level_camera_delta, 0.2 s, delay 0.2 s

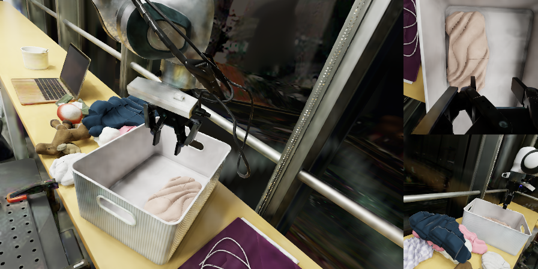R -17 328 495, 0 100 0, -92 0 38, 60. Camera 540, 11 48 87, 98 -22 0

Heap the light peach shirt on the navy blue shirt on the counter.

R514500494499498500499
